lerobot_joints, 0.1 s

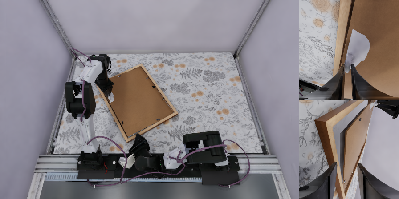R joints 94 114 44 40 51 -61, 113 100 61, 71 61 -34, 32 15 93, 35. L joints -4 121 100 -71 -10 -45, 376 288 73, -2 17 -99, 66 -73 -14, 9. Camera -158 19 959, 49 2 -87, 1 -100 -2
{"right_j1.pos": 94.0, "right_j2.pos": 113.9, "right_j3.pos": 44.2, "right_j4.pos": 39.6, "right_j5.pos": 50.8, "right_j6.pos": -61.2, "right_grip.pos": 40, "left_j1.pos": -3.5, "left_j2.pos": 120.9, "left_j3.pos": 100.2, "left_j4.pos": -70.7, "left_j5.pos": -9.6, "left_j6.pos": -45.3, "left_grip.pos": 10}

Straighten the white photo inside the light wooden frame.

{"right_j1.pos": 90.8, "right_j2.pos": 116.4, "right_j3.pos": 47.0, "right_j4.pos": 41.0, "right_j5.pos": 47.9, "right_j6.pos": -63.0, "right_grip.pos": 41, "left_j1.pos": -3.5, "left_j2.pos": 120.9, "left_j3.pos": 100.2, "left_j4.pos": -70.7, "left_j5.pos": -9.6, "left_j6.pos": -45.3, "left_grip.pos": 0}
